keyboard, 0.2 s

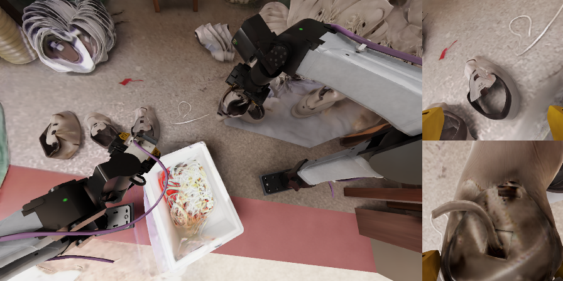R 152 391 316, 0 93 36, 85 19 -49, 83. L -188 453 131, 4 56 83, 81 47 -36, 81. Camera 669, 9 95 31, 100 -10 0

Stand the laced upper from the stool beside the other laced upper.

R> a49 f10 s9 k1 q3 j2 x6 L> d51 r3 w3 i2 e2 j3 x3
